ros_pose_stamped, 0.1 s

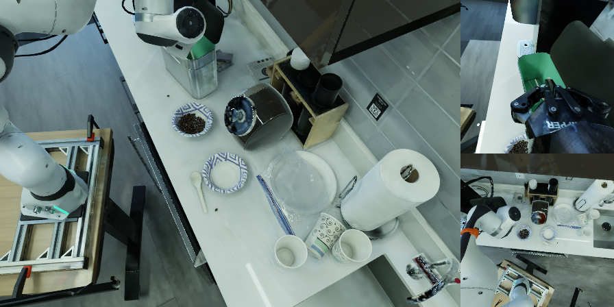R 440 466 233, -14 72 -68, 95 29 11, 6. Camera 544 -410 988, 3 46 -89, 100 -6 0
pose: {position: {x: 0.4405, y: 0.4660, z: 0.2330}, orientation: {x: -0.527, y: -0.749, z: -0.276, w: 0.291}}
gripper: {position: 0.0058}

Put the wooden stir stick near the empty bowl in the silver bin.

pose: {position: {x: 0.4414, y: 0.4687, z: 0.2281}, orientation: {x: -0.520, y: -0.751, z: -0.268, w: 0.305}}
gripper: {position: 0.0000}
